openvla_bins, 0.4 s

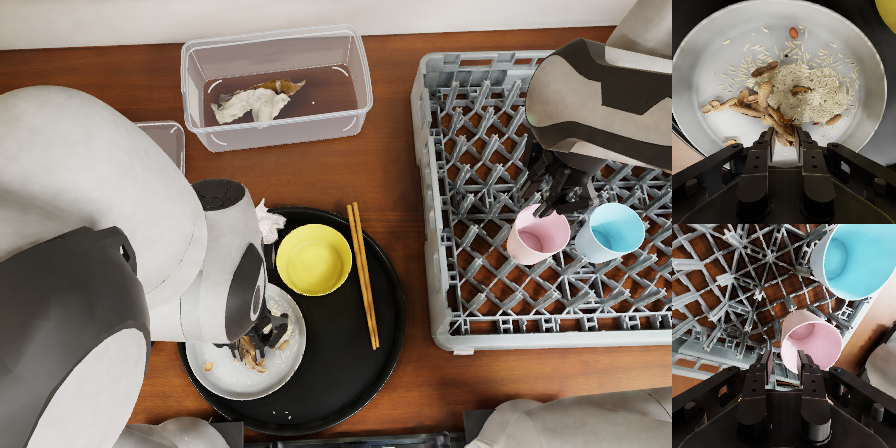R 280 -36 772, -15 53 83, 39 81 -44, 27. L -133 192 848, 0 69 72, 100 0 0, 22. Camera 889, 0 -37 -93

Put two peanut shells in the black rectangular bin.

128 124 119 128 128 128 82 128 128 128 128 129 129 6
